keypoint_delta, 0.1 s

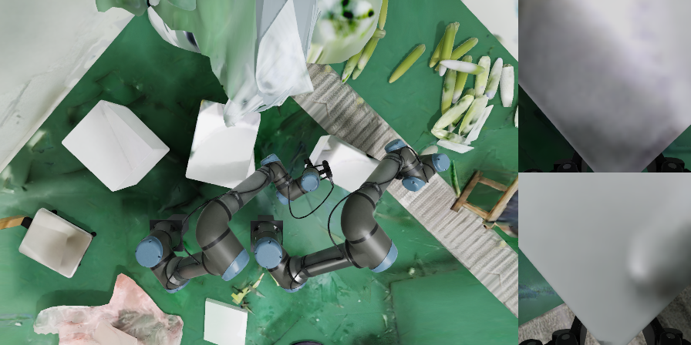R 641 1384 -108, -32 94 -13, -35 1 94, 51. L 268 1381 -124, 23 97 8, 35 -1 -94, 51. Camera 1565, 0 99 -10, 100 0 0

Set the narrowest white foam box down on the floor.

R499504500495500508501499491 L503499500500500510507500493
